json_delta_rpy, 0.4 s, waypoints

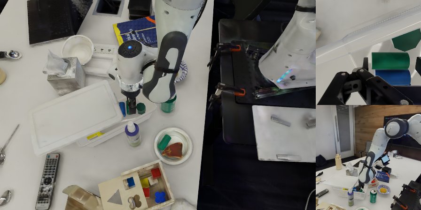R 556 122 42, 8 3 -100, -24 97 1, 73. Camera 410 547 894, 3 -45 -89, -100 -8 0

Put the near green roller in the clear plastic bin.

{"arm": {"position": {"x": -37.6, "y": 20.8, "z": 114.8}, "rotation": {"roll": -1.5, "pitch": 4.9, "yaw": -8.6}, "grip": 0.91}}
